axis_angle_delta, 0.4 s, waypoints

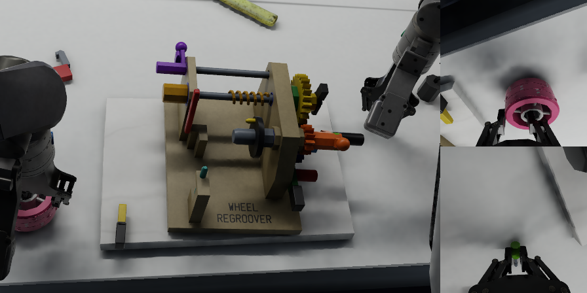R 556 -273 18, 1 -5 -100, 52 86 -3, 12. L 405 248 43, 19 -6 -98, 29 96 0, 31. Camera 2 203 750, 55 -23 -81, -12 -97 19

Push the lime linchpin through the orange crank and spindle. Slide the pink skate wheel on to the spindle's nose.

right position: -4.7 1.9 6.2; rotation: -0.47 -0.27 0.84 2.4; gripper: 0.0
left position: 2.0 -5.4 6.4; rotation: -0.97 0.17 0.19 29.2; gripper: 2.6
